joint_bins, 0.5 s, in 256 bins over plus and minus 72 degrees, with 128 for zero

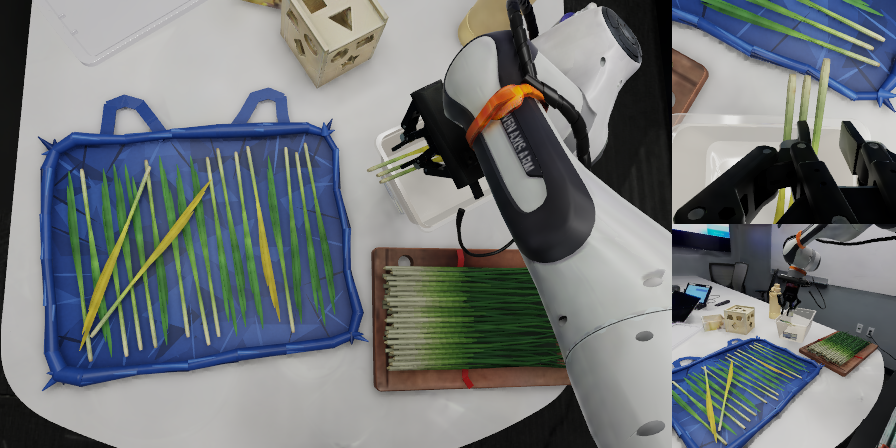R joints -6 35 -4 -88 26 113 38, 672 -23 174, -8 38 -92, 88 46 12, 28. Camera 435 198 853, 17 -15 -97, -1 -99 15

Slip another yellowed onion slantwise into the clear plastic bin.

149 111 133 106 116 140 143 77
